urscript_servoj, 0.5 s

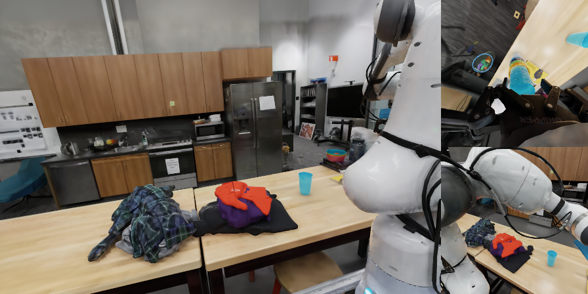R joints -12 -6 -44 -126 -4 134 7, 312 -474 317, 11 -16 -98, 88 48 2, 88. Camera -208 434 566, 94 -23 -26, -26 -96 -9
servoj([-0.2179, -0.1038, -0.7647, -2.2037, -0.0701, 2.3397, 0.1264])
rq_move(1)

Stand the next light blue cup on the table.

servoj([-0.2186, 0.0129, -0.7810, -2.1161, 0.0183, 2.3531, 0.0601])
